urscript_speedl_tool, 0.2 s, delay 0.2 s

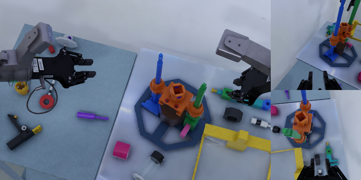R 219 855 382, -37 90 22, 42 -5 91, 24. L -108 892 451, 88 42 21, 23 0 -97, 24. Camera 1031, 0 91 41, 100 0 0

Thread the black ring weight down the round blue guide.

speedl(in_tool([-0.161, 0.000, 0.099, 0.19, 0.12, -0.15]), a=5) # right
rq_move(168) # right
speedl(in_tool([0.000, 0.000, 0.000, 0.00, 0.00, 0.00]), a=5) # left
rq_move(165) # left
